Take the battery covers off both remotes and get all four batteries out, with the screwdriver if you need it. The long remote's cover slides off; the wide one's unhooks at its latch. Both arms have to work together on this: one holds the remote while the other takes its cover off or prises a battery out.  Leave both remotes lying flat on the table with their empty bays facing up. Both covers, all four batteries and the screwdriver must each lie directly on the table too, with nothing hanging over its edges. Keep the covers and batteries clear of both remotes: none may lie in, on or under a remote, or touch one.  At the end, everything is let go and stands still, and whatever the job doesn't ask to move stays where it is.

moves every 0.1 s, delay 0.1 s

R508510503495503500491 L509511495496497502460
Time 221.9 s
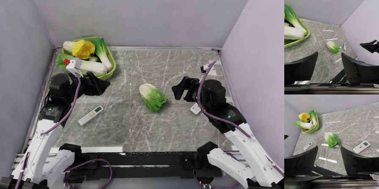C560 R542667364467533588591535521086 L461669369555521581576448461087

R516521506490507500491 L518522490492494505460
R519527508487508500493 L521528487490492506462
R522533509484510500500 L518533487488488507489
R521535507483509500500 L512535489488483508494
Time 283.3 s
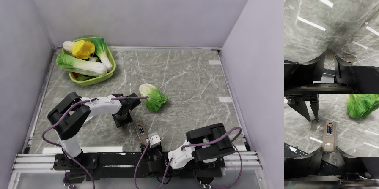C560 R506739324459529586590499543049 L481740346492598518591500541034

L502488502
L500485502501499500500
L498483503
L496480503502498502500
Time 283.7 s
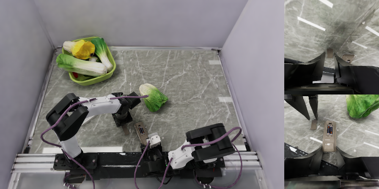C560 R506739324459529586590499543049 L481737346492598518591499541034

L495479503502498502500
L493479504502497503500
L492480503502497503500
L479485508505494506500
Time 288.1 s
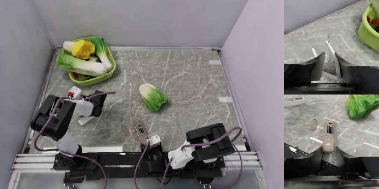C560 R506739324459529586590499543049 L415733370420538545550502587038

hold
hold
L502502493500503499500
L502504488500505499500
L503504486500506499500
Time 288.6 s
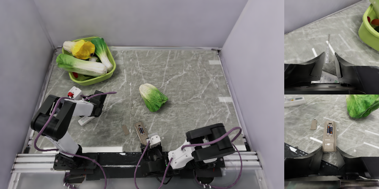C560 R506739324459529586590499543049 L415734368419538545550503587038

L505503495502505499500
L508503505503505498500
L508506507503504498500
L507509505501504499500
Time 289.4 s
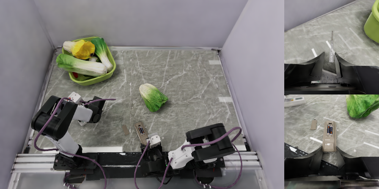C560 R506739324459529586590499543049 L414738365420538547552502586038

L506503503500503499500
L506502503500503499500
L506502503499503499500
L506502502499503499500
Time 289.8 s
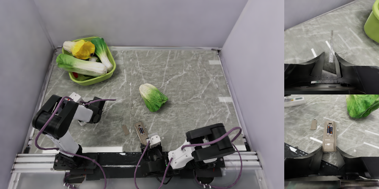C560 R506739324459529586590499543049 L414739365421537548552501586038

L505502501499503499500
L504502501
L502502500
L502502501
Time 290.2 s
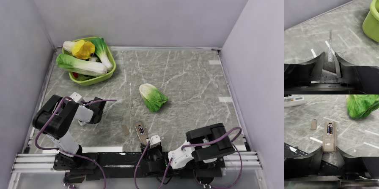C560 R506739324459529586590499543049 L415739366421537549553501585038

L501502500
hold
L501501500499500499468
L500500500500500500468
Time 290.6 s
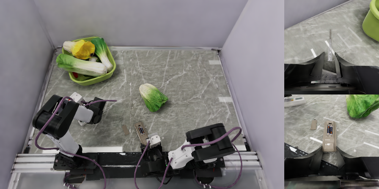C560 R506739324459529586590499543049 L415739366422538550554501584029

L500500500500500500477
L500500500500499500493
L500500500500499500492
L500500500500499500493
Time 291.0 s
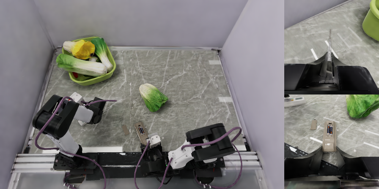C560 R506739324459529586590499543049 L415740366422538550554501584014

L500497500
L500494501
L500492501
L500490502
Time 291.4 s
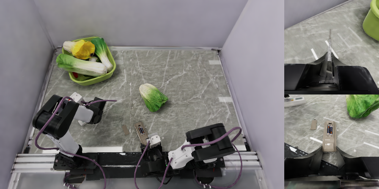C560 R506739324459529586590499543049 L415740365422538549554502584014

L501487503
L502485504
L503480506504500499490
L503475508504500498490
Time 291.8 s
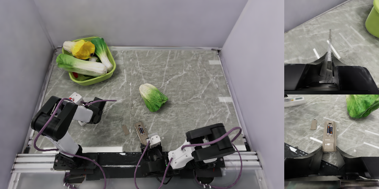C560 R506739324459529586590499543049 L415738364421539548554506584014

L503472508504500498490
L503470508504500498490
L502478506503500499490
L501485504
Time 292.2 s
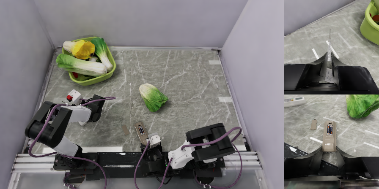C560 R506739324459529586590499543049 L415733365422539549554503584014

L500491504
L501492505
L501491506503499499490
L502491506504499499490
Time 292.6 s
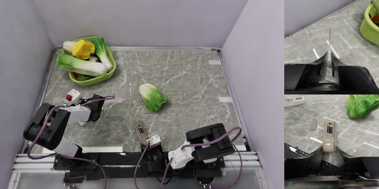C560 R506739324459529586590499543049 L415732364422539548554505584014

L502492506504500499490
L501494505503500499490
L500496503
L500498502
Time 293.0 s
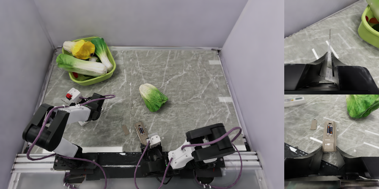C560 R506739324459529586590499543049 L415730365422539549554503584014

L500499502
L501499502
hold
hold
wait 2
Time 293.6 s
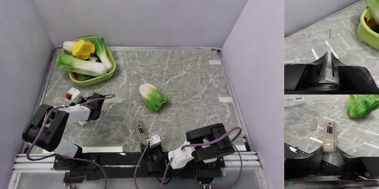C560 R506739324459529586590499543049 L416730366422539550554502584014

hold
L514492496495500494490
L529484492490501487490
L542477488486502481490
L546478478481502479490
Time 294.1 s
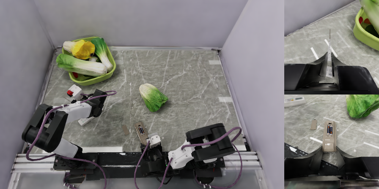C560 R506739324459529586590499543049 L421725369426544551556499583014

L542485466475501479490
L540489461472500480490
L538490461472500480490
L537491463473500481490
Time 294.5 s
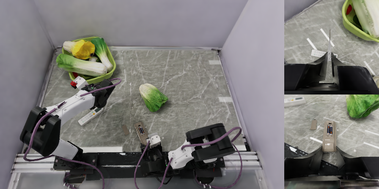C560 R506739324459529586590499543049 L437715368441565548560494580014

L528498466476500486490
L529500468476500487490
L532499469476500486490
L529498474479500488490
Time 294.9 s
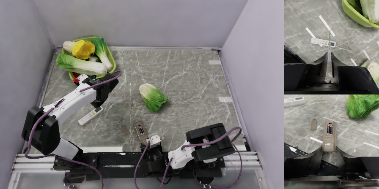C560 R506739324459529586590499543049 L448709363455581538561497579014

L533497474480500487490
L535499472479500486490
L531501474480500488490
L535502475480500486490
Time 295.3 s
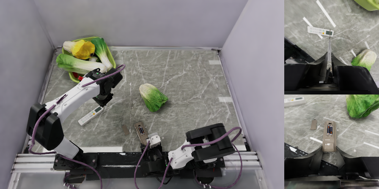C560 R506739324459529586590499543049 L459705360469591528563497578014

L537502473479500485490
L533503475481500488490
L537504476480500486490
L540505475479500486490
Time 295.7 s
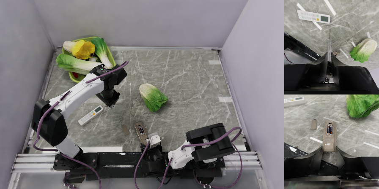C560 R506739324459529586590499543049 L469704357484597517564497576014

L535505477481500487490
L540505476480500486490
L542505475480500485490
L538504478481500486490
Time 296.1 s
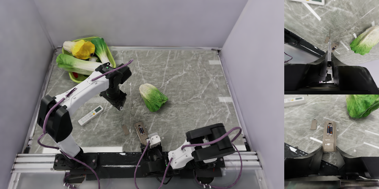C560 R506739324459529586590499543049 L480704354498600506566497575014

L539505478481500486490
L538504480482500486490
L539503482483500486490
L532503485486499489490
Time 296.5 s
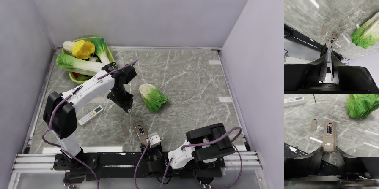C560 R506739324459529586590499543049 L490704350510599494568498574014

L527504486487499491490
L523504487488498492490
L522505488488498492490
L520506488488498493490
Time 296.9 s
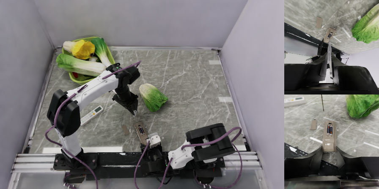C560 R506739324459529586590499543049 L497704348520597486568496573014

L517506489489499495490
L512508490490499497490
L509511490492499498490
L506512492493498499490
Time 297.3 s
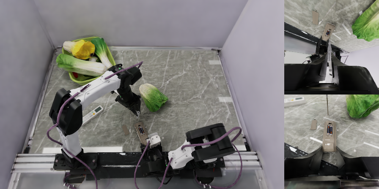C560 R506739324459529586590499543049 L500705348524596483568496573014

L505513491493498499490
L502513489492498500490
L501513487491498501490
L500511487491498502490
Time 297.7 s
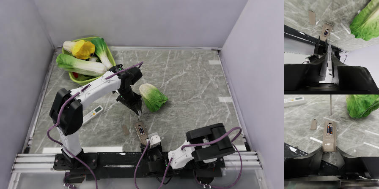C560 R506739324459529586590499543049 L501706349526595485568493573014

L500510487491498502490
L499510486490499502490
L499510486490499502490
L499510487491499502490
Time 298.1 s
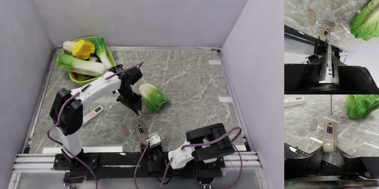C560 R506739324459529586590499543049 L502706348526595484568494573014

L498508489493499502490
L498504493496499502490
L498500497
hold
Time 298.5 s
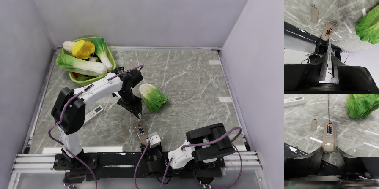C560 R506739324459529586590499543049 L502708346525594478567499574014

hold
hold
hold
hold
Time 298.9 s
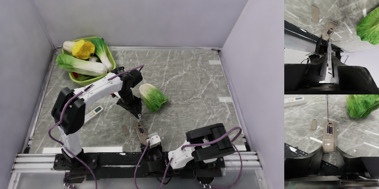C560 R506739324459529586590499543049 L501708345524594477567500574014

L502501499
L503502498
L504503496
L505504495
L504503498
L504502501
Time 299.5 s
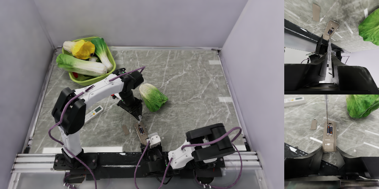C560 R506739324459529586590499543049 L502709343523594476567502574014

L503500503
L502500503
L502500503
L502500503
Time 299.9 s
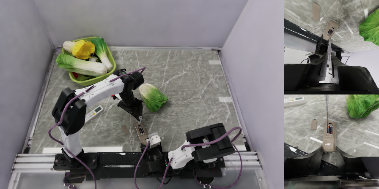C560 R506739324459529586590499543049 L502710343523594476567502574014

L502499503
L501499502
hold
hold
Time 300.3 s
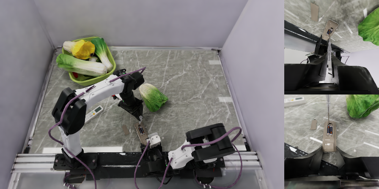C560 R506739324459529586590499543049 L503710343524594477567501574014

L500498501
L500497501
L500497500
L500497500
L500498500
L499498501
L499498501
hold
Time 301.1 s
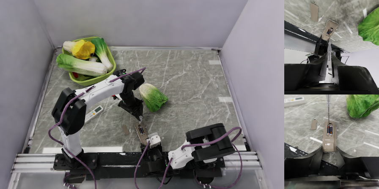C560 R506739324459529586590499543049 L503710343524594478567500574014

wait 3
L499501501
L498502502
L498502502
L499502501
L499502501
L499502501
L499502500
L500502499
L500502499
L500502498
L501503498
L501503497
L501502497
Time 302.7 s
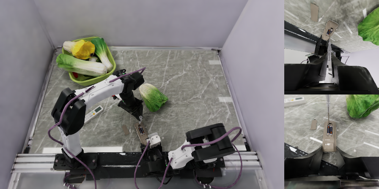C560 R506739324459529586590499543049 L503710343524594478567500574014

L501502497
L501504498
L500506499
L501506499
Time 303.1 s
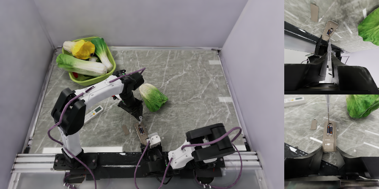C560 R506739324459529586590499543049 L503710343525594478567500574014

L501506499
L501506499
L501506499
L501506499
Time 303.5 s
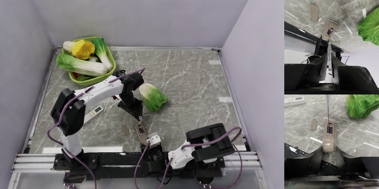C560 R506739324459529586590499543049 L503711343525594479567499574014

L501505499
L501503499
L501503499
L501502499
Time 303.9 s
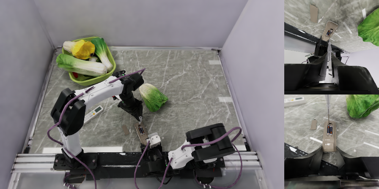C560 R506739324459529586590499543049 L503711343525595479567499574014

L500502499
L500502499
L500502499
L500502499
L500502499
L500502499
L500502499
L500502499
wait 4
L499501502496500498490
L498502505494500497490
L497503508490500496490
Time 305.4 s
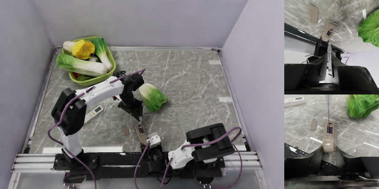C560 R506739324459529586590499543049 L503712343524594478567500574014

L496502509487500494490
L495503511485501493490
L495503511485502493490
L494504510486503493490
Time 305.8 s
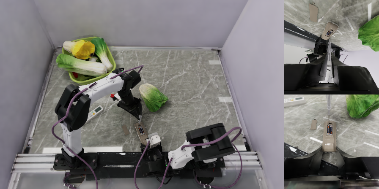C560 R506739324459529586590499543049 L502713346530590467565506576014

L494504510487503494490
L493505511487503494490
L492505512487503494490
L492506512487502494490
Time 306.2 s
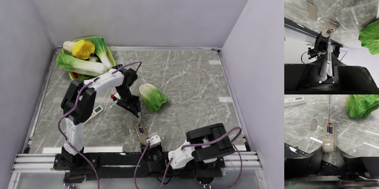C560 R506739324459529586590499543049 L501714349536581454566513574014

L491506512487502494490
L493505509492503496490
L494504505496503498490
L495503503500503499490
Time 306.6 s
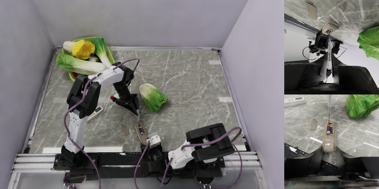C560 R506739324459529586590499543049 L500715352541572444566519573014

L495502503502503500490
L496500502505503501490
L497499500507502502490
L498497499509502504490
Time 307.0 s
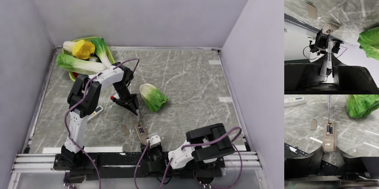C560 R506739324459529586590499543049 L500715352541571443567519572014

L498496497511502504490
L499494496513502505490
L499493496513501505490
L499493497513500505490
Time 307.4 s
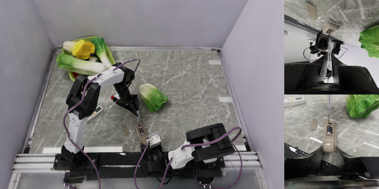C560 R506739324459529586590499543049 L501714350538576447568516572014

L498493498513500506490
L498491498513499506490
L499490499513499505490
L498489499513499505490
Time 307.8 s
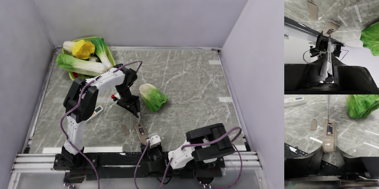C560 R506739324459529586590499543049 L501714348534581453568513572014

L498488499512498504490
L499484496514498505490
L500481494516498505490
L501477492518498506490
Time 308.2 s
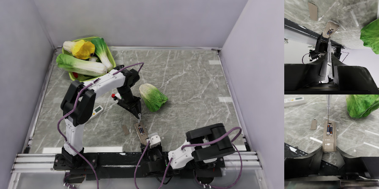C560 R506739324459529586590499543049 L502713346530587461568509572014

L501476491519498506490
L505480489515499504490
L507485488511501503490
L509490490508502501490
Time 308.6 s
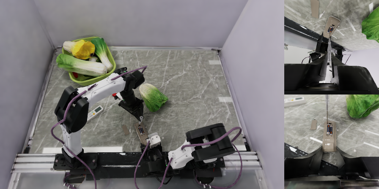C560 R506739324459529586590499543049 L504708341524593472570504571014

L506492495506501500490
L506491497505500499490
L506492499505499498490
L507492498504500498490
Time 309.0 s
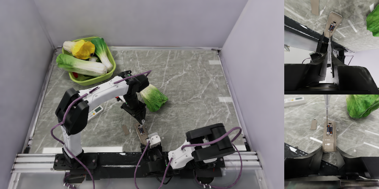C560 R506739324459529586590499543049 L506709338521594472572504569014

L508493497504500497490
L508493497504500497490
L508494497504500497490
L506494497504500497490
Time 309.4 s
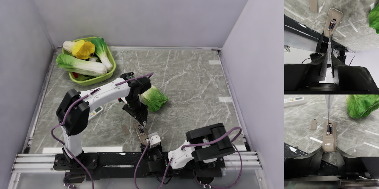C560 R506739324459529586590499543049 L508709336521594473573504568014

L504494500503499498490
L502494502503498498490
L501493503503498498490
L501493503503498498490
